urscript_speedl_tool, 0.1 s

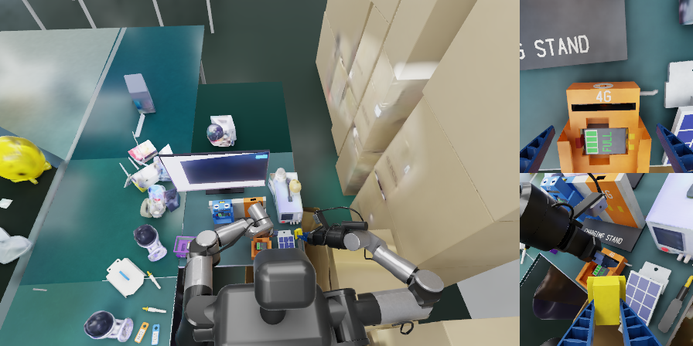R 186 1208 458, -70 64 32, 68 47 57, 23. L 6 1369 514, 0 99 12, 100 0 1, 100. Camera 1450, 0 83 55, 100 0 0

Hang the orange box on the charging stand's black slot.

speedl(in_tool([-0.006, 0.002, 0.000, 0.00, 0.00, 0.00]), a=5) # right
rq_move(238) # right
speedl(in_tool([-0.010, -0.009, 0.126, 0.00, 0.00, 0.00]), a=5) # left
rq_move(1) # left
